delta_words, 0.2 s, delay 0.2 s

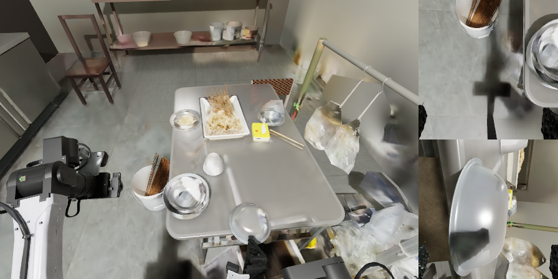R 135 792 208, -5 22 97, 0 -98 22, 94. L -325 523 306, -2 89 46, 100 -2 7, 94. Camera 838, -1 72 69, 100 2 0

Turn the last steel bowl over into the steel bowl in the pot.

R right 5 down 6 away 36 cw 7 L right 0
